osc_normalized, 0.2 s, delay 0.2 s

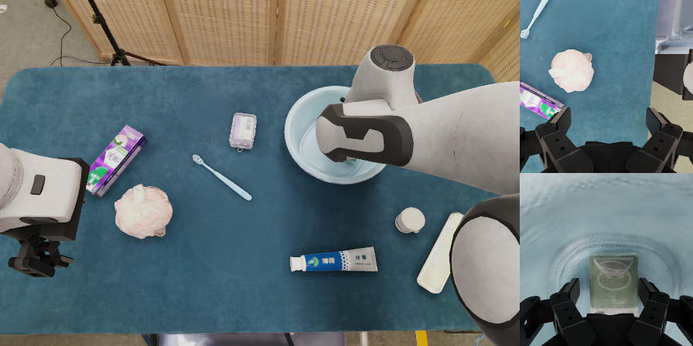R 597 -250 27, 0 0 -100, -87 49 0, 67. L 327 249 294, -3 1 -100, -100 0 3, 85. Camera 215 -33 807, 37 0 -93, 0 -100 0

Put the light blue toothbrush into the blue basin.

[0.001, -0.005, 0.128, 0.000, 0.000, 0.000, -0.57, 0.043, -0.050, -0.049, 0.001, -0.001, -0.042, -0.88]
